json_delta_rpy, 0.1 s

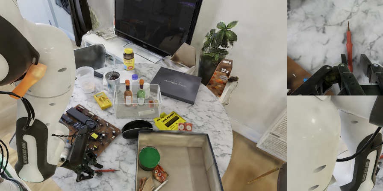R 283 -148 18, 40 -52 -76, -78 -62 1, 30. Camera 133 -471 745, 60 42 -68, 59 -80 3

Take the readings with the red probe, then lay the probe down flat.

{"arm": {"position": {"x": 0.3, "y": 0.3, "z": -0.5}}}
